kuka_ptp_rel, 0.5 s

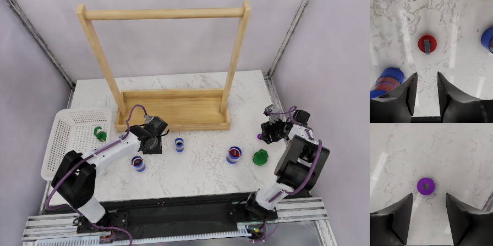R joints -35 99 57 -26 -35 -54, 337 -439 47, 59 31 -75, 46 -89 -1, 49. L joints -41 100 68 -42 -13 -37, 276 92 69, 36 0 -93, -2 -100 0, 28. Camera -105 -36 965, 50 -2 -87, -6 -100 -1

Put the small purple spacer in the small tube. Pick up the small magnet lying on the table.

R: PTP_REL {A1 0.00, A2 0.12, A3 0.02, A4 0.01, A5 -0.03, A6 0.31}
R: GRIP(49.9)
L: PTP_REL {A1 0.05, A2 0.12, A3 0.08, A4 -0.02, A5 0.12, A6 0.27}
L: GRIP(29.6)
